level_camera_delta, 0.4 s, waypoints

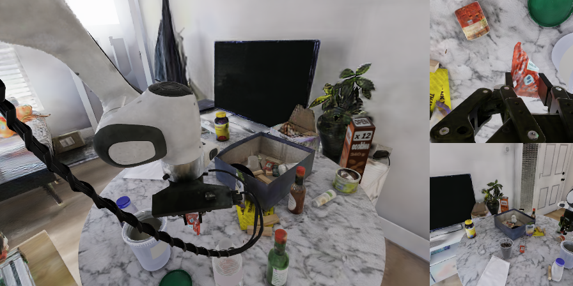R -90 419 378, -3 99 11, -99 -2 -11, 33. Camera 572, -4 48 88, 100 8 0

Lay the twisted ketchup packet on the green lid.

R454486426504497498467
